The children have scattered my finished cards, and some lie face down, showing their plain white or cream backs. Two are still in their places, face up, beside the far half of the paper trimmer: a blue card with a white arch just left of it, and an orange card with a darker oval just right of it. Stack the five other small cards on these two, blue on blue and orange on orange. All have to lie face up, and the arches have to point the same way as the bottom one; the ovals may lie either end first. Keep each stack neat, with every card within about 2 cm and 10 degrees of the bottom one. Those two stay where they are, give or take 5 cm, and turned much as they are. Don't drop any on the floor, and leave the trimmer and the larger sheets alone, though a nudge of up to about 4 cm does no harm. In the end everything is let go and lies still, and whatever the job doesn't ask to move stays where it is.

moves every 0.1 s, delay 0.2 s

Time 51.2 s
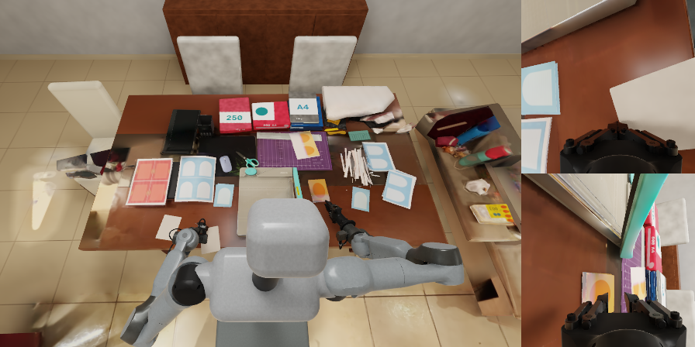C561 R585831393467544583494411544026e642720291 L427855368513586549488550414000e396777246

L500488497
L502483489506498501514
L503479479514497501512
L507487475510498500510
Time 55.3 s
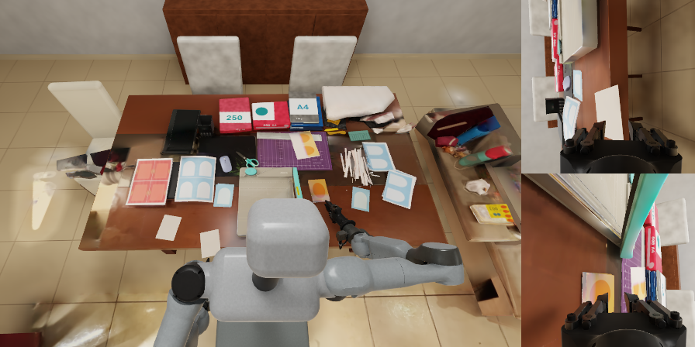C561 R585831393467544583494411544026e642720291 L433849323502541591497591459035e421746203

L501505520
L501503514e492510508
L501501505500500500474e491503505
L501498501500500500474
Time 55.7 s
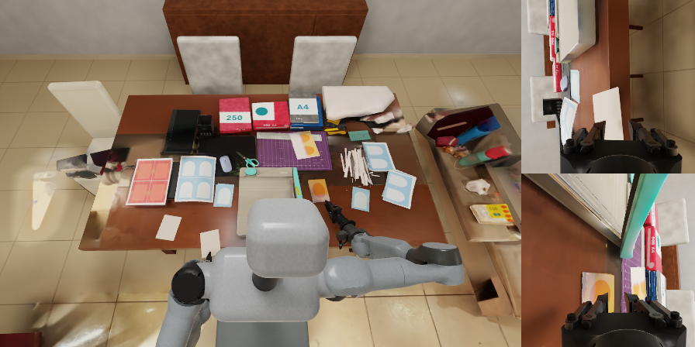C561 R585831393467544583494411544026e642720291 L433853332502541591498591459035e421755207

L502491499500500499472
L501485499500500499487
L500475500
L499467501
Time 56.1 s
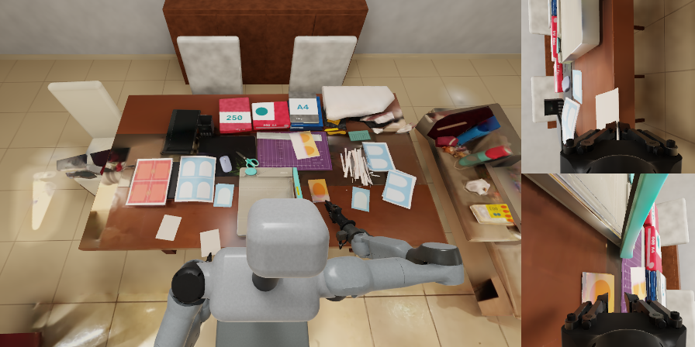C561 R585831393467544583494411544026e642720291 L434852334502541591498591459005e419755208

L499462509
L499463514
L499467522
L500472527
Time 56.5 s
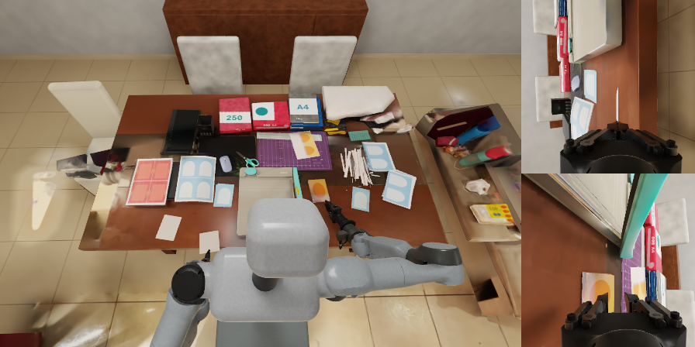C561 R585831393467544583494411544026e642720291 L433838336502541591498591459001e417747206

L500483519
L500492508
hold
hold
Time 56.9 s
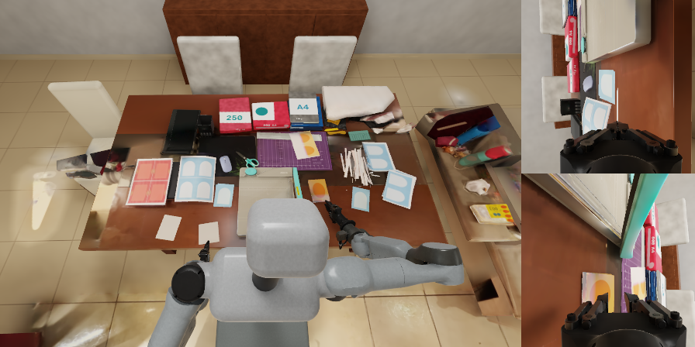C561 R585831393467544583494411544026e642720291 L433829343502541591498591459001e414746206

hold
R498492497497498503519 L509496506501507504500
R496484494495496506519 L519490512503514508500
R500475498496497507513 L525486515505517508500
R502475499495497506500 L526487514506517508500
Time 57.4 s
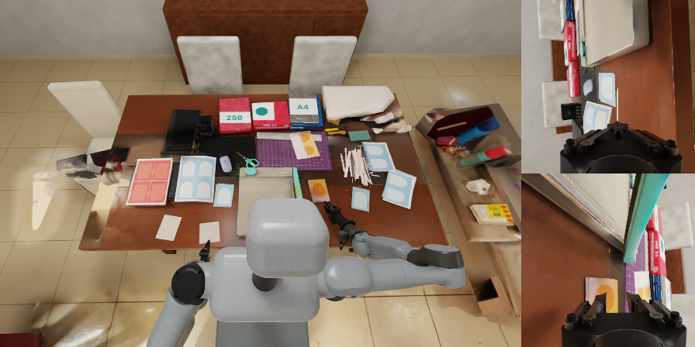C561 R583831391462546580495412548036e643720288 L436828345506540591492592461001e412747208

R501474499495497506500 L525487515507517508500
R500473501496497506500 L525488514507517508500
R498475501495497506500 L524489514507517509500
R498475501495497506500 L525489514508516508500
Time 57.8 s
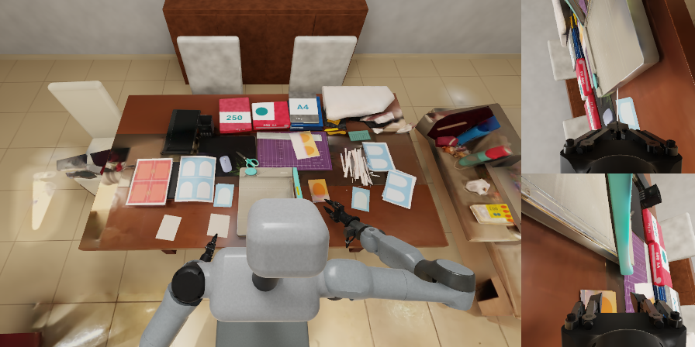C561 R581823389454549574500416555044e643718275 L445823351522534591475593472001e404748213

R497474501495496506500 L524489514509516508500
R497475501495496506500 L524490513509516508500
R497476503495497505500 L524490513510515508500
R496477502494497505500 L524489514511515507500
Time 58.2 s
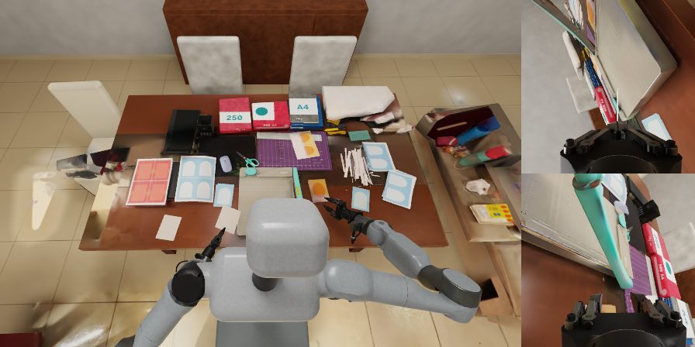C561 R579815387445551566504422563044e642718268 L456817357539527588459591491001e395751221

R495476502494496505500 L524490514511515507500
R495476502494496505500 L523490514512514507500
R495477503494496505500 L524490513512514507500
R494477502494496505500 L523490513512513507500
